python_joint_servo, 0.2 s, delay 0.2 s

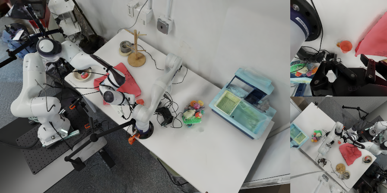R joints 55 64 -74 -138 120 122 -93, 525 -206 105, 53 -2 -85, 4 100 0, 77. Camera 194 -710 1355, 29 35 -89, 77 -64 0
arm.servo_j([0.967, 1.117, -1.296, -2.401, 2.088, 2.126, -1.628])
arm.gripper.move(0.077)

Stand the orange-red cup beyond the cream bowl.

arm.servo_j([0.891, 1.208, -1.170, -2.305, 2.208, 2.150, -1.636])
